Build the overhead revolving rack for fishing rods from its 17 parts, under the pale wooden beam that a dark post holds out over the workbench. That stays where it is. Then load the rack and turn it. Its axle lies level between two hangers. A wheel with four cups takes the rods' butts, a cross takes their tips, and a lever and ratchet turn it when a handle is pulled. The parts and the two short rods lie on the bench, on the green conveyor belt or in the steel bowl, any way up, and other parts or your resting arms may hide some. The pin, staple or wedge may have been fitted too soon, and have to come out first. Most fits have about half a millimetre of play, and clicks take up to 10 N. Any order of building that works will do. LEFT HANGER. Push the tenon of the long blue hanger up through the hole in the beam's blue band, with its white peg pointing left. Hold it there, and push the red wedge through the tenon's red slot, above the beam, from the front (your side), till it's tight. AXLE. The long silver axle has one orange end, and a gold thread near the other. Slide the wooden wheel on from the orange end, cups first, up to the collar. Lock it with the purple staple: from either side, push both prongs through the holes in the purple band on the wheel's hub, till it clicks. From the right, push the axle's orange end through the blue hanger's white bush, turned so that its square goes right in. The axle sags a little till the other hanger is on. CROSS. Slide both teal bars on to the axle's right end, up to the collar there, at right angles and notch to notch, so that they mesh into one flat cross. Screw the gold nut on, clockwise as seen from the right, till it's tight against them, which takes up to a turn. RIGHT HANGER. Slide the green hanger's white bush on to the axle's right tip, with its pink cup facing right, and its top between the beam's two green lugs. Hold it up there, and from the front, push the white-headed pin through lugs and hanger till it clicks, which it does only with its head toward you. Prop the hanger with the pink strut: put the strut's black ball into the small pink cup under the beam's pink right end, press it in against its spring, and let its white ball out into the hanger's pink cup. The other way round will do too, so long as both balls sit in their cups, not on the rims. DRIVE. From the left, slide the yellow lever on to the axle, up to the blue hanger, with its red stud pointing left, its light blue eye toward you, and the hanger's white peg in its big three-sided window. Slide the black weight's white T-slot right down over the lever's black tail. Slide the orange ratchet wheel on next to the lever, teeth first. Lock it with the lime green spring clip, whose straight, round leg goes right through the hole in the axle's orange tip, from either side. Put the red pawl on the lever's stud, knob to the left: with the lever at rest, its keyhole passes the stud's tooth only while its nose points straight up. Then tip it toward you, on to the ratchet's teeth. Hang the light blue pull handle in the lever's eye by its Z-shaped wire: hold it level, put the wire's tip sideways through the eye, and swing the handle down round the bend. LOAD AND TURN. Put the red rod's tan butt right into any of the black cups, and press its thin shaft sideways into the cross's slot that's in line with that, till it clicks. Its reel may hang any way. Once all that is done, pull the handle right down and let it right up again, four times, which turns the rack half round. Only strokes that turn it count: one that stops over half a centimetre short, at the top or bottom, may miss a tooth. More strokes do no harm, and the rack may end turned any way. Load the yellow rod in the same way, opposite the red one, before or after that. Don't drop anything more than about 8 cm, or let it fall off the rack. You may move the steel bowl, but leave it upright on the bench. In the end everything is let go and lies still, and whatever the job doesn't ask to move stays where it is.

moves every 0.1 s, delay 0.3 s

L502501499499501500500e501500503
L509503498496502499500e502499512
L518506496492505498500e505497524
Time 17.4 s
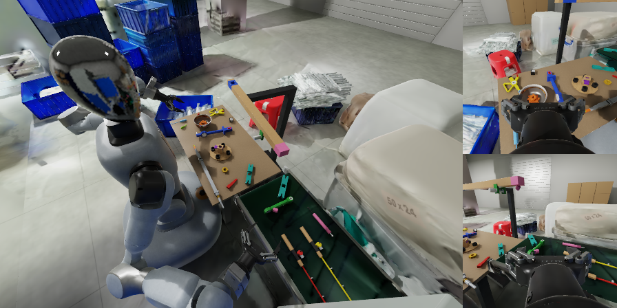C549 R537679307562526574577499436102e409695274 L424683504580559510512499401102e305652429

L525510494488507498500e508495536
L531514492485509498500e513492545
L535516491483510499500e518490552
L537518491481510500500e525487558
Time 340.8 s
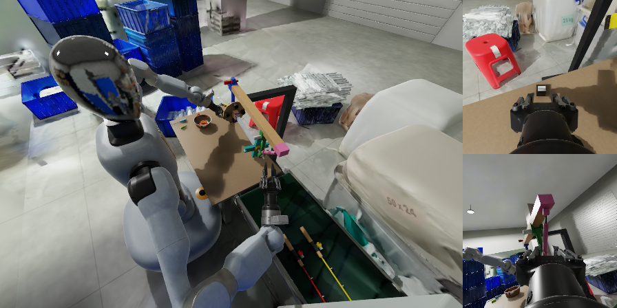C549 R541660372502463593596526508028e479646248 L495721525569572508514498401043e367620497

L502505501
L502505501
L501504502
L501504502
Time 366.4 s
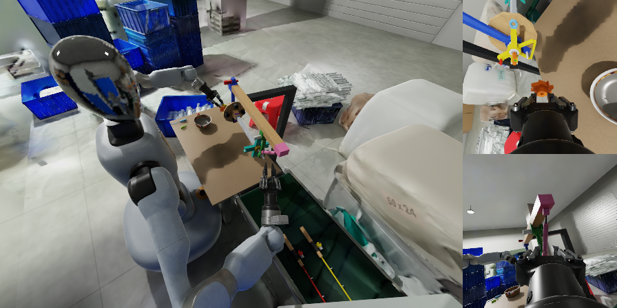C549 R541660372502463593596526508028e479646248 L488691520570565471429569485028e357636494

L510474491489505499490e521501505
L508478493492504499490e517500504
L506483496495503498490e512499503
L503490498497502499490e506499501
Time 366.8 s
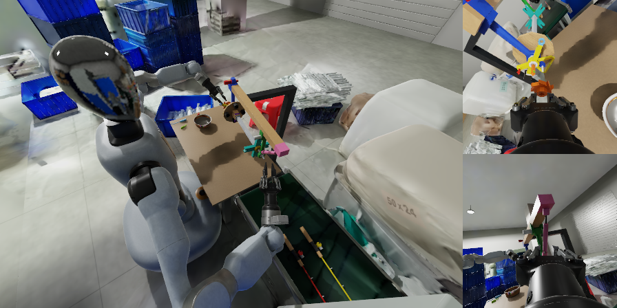C549 R541660372502463593596526508028e479646248 L493680514568557454428565474028e366637497

L501497500e503500501
hold
hold
hold
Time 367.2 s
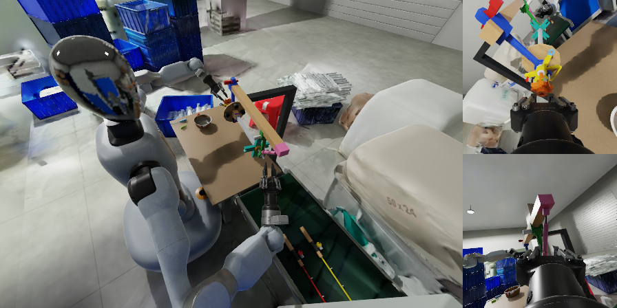C549 R541660372502463593596526508028e479646248 L495674512567552447428564473028e371637498

hold
L500501498
L501501496
L501501496
L500501497
L500501497
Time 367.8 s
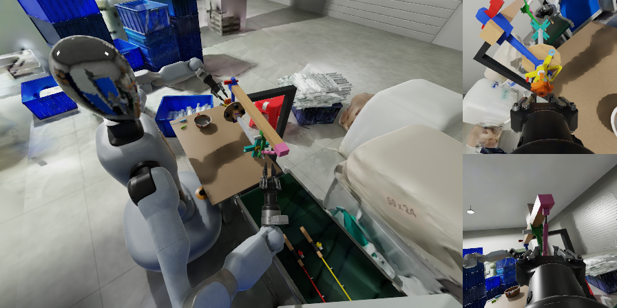C549 R541660372502463593596526508028e479646248 L495674511567552447428564473028e371637498

L500500497
hold
hold
hold
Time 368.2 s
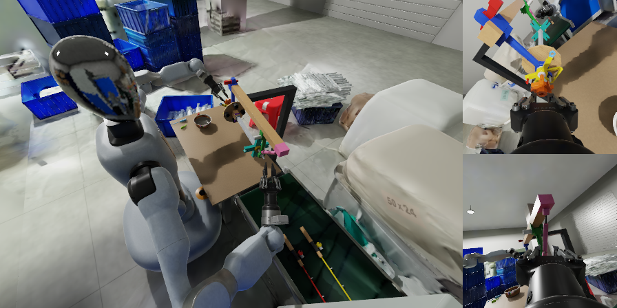C549 R541660372502463593596526508028e479646248 L496674510567552447428564473028e370637498

hold
hold
hold
hold
L500501499
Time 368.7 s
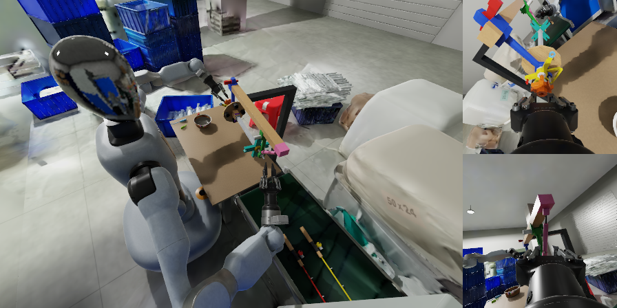C549 R541660372502463593596526508028e479646248 L496674509567552447428564473028e370637498

L501501498
L501501497
L501501497
L500500497
L500500498
L501500498
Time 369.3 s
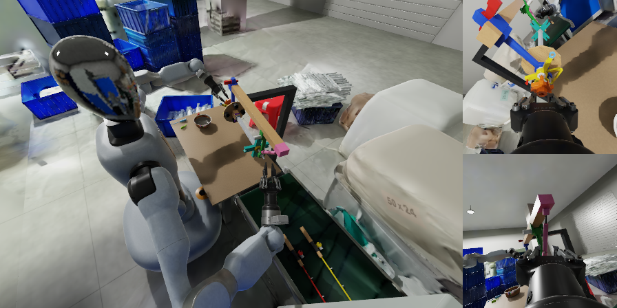C549 R541660372502463593596526508028e479646248 L496675509567552447428564473028e370637498

L501501497
L502501496
L502501496
L502500495
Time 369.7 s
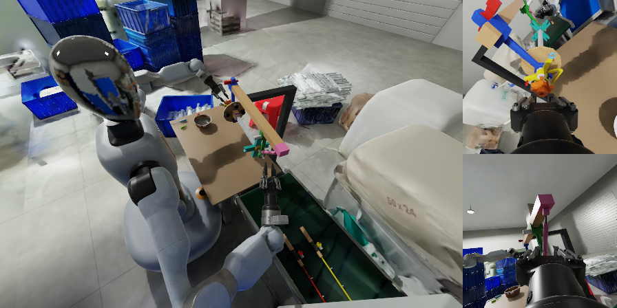C549 R541660372502463593596526508028e479646248 L496674508567552447428564473028e370637498

L501500496
L501500496
L501500496
L502500495
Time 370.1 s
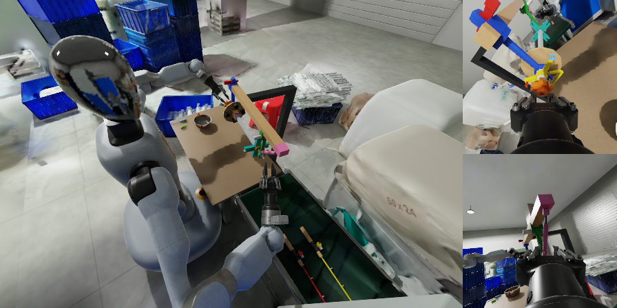C549 R541660372502463593596526508028e479646248 L497675506567552447428564473028e369637498

L501500496
L501500496
L502500496
L502500495
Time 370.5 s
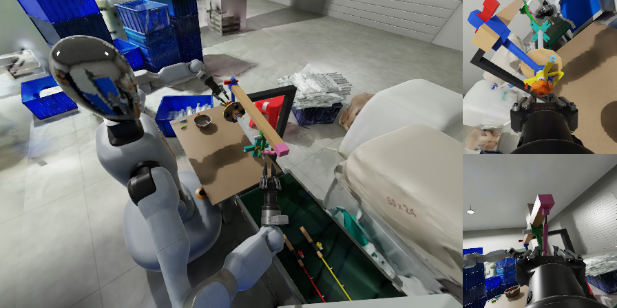C549 R541660372502463593596526508028e479646248 L497675505567552447428564473028e369637498

L501500496
L501500496
L502500495
L502500494
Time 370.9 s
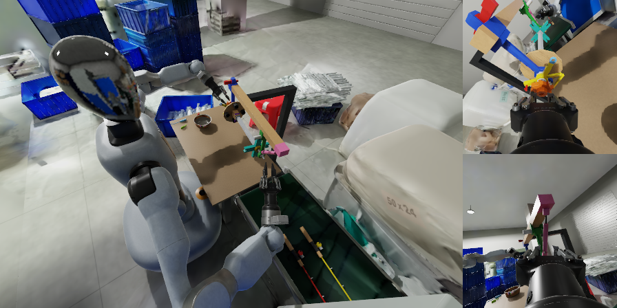C549 R541660372502463593596526508028e479646248 L498675503567552447428564473028e369637498

L501500496e498505499
L501500497e498505499
L502500495
L503500493
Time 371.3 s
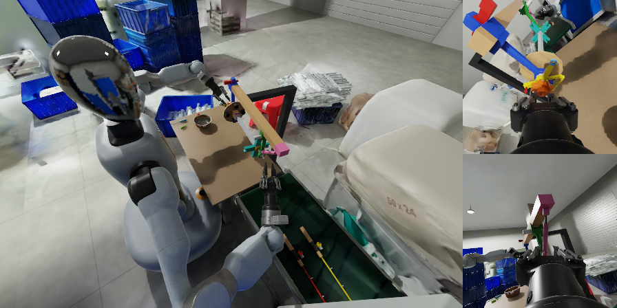C549 R541660372502463593596526508028e479646248 L499675502567552447428564473028e368637498

L502500495
L501500497
L501500497
L501500497
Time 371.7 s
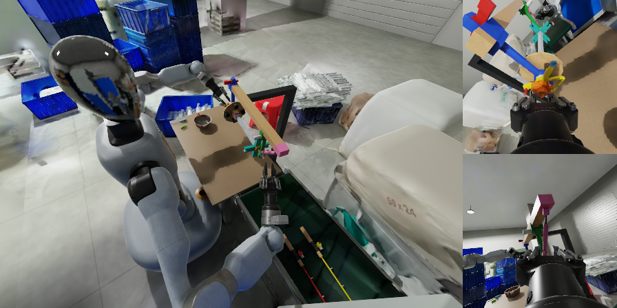C549 R541660372502463593596526508028e479646248 L499675501567552447428564472028e368638497

L501500497
L501500498
L501500498
L501500498
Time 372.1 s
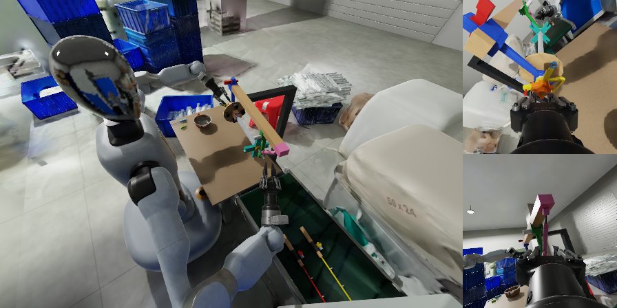C549 R541660372502463593596526508028e479646248 L499675500567552447428564472028e368638497

L501500498
hold
hold
L500500499500500499517
L500500499500500499517
L500500499500500500514
L500500501500499500505
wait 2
